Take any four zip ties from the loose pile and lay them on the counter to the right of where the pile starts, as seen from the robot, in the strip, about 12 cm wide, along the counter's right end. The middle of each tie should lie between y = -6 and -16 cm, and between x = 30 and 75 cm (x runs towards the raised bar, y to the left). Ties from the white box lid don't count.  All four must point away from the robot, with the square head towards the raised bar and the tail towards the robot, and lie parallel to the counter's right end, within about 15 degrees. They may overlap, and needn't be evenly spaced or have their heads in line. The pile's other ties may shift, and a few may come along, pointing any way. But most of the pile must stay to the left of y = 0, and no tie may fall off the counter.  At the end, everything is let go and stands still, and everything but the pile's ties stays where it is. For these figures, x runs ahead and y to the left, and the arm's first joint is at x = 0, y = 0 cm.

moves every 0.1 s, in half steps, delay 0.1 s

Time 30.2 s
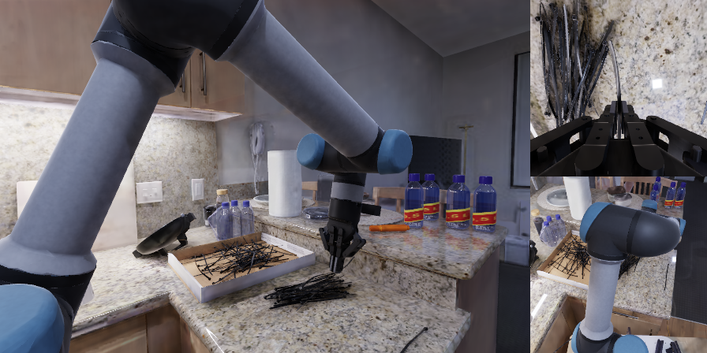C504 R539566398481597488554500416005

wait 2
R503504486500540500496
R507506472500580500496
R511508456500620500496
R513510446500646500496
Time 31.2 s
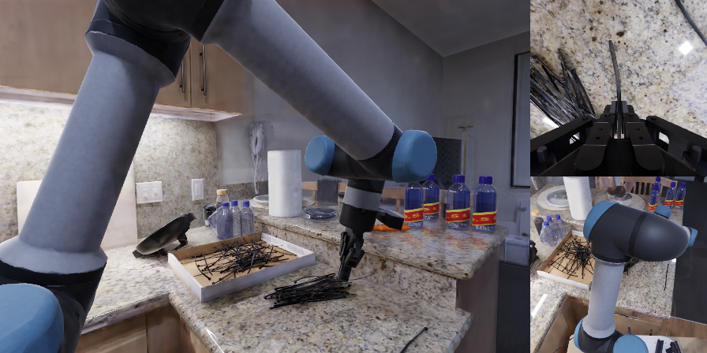C504 R541567389478598504479500402005

R521510435502672501496
R521510435502672501496
R520510432502672501496
R521510430502672501496
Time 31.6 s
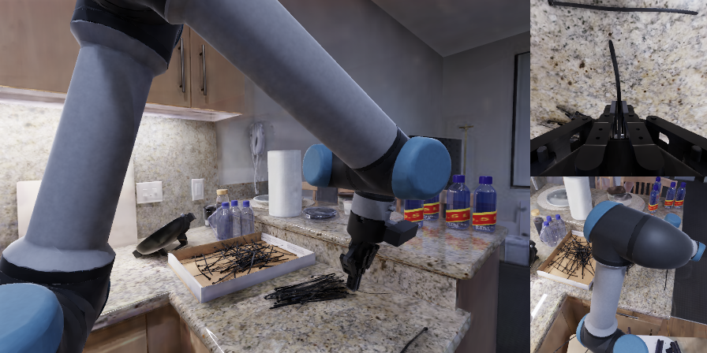C504 R544569381487598517419500441005

R522512428502672501496
R522512428502674501496
R522514428503674499496
R523516427501674498496
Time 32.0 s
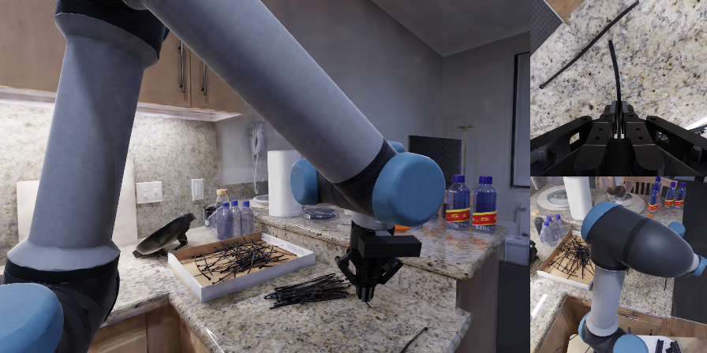C504 R547570373502598522400500509005

R519526429501654498496
R518536433501636498496
R513558446503596499496
R510580458502562501496
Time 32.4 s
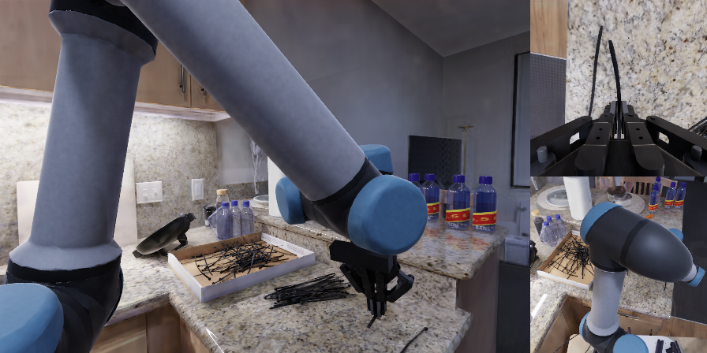C504 R550573365515598516427500568005

R504584473502534501496
R502580483500518500496
R498560490499508502496
R497542496
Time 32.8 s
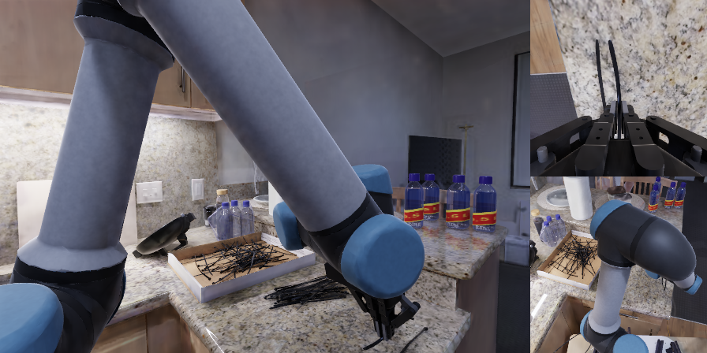C504 R551581361519597513442500581005

R496526498499502502514
R496516498499502502507
R496512500500500500507
R496510500500500500507
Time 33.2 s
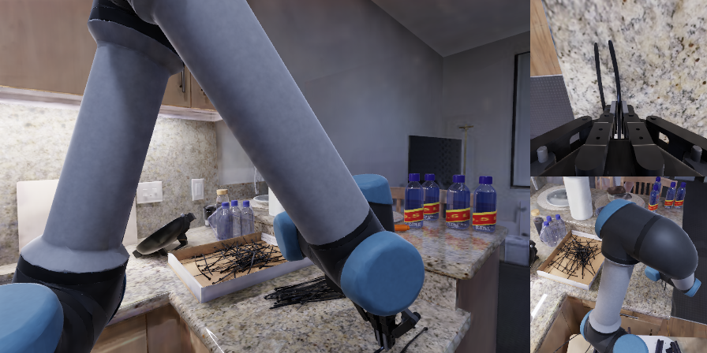C504 R551584360519597513443500582009

R496508500
R497506501
hold
hold
